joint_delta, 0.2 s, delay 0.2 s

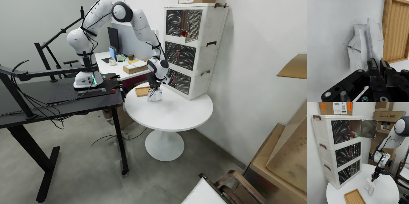R joints -17 49 1 -113 47 141 -59, 515 -68 151, -1 49 -87, 0 87 49, 9. Camera 124 -1101 755, 28 78 -56, 94 -34 0

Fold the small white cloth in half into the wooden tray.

R505486517465528530495491
